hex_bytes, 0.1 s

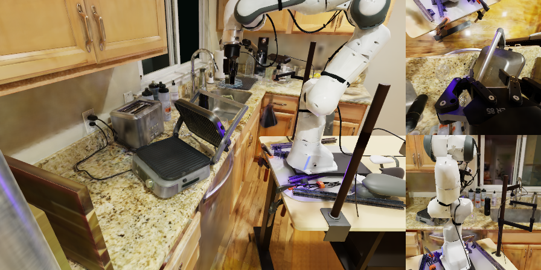R 124 277 1017, -4 95 -30, -43 -29 -86, 60. Camera 639, 0 48 88, 100 0 0

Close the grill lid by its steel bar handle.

7EF7EE82978873A8E7479
